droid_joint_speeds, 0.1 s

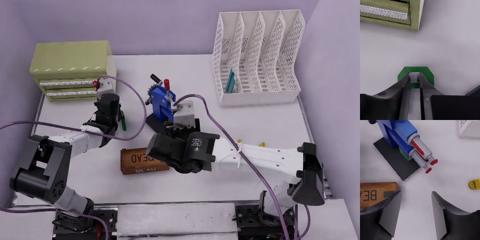R joints 73 89 80 -58 56 56, 211 -27 218, 86 -3 -52, 4 -99 11, 47. L joints -18 89 40 16 -25 -19, 401 237 84, 85 16 -50, 21 -98 6, 12. Camera -165 16 952, 51 -4 -86, -4 -100 2

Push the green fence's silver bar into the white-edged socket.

[0.00, 0.00, 0.00, 0.00, 0.00, 0.00, 0.45, 0.02, 0.01, -0.01, 0.02, 0.01, 0.01, 1.00]
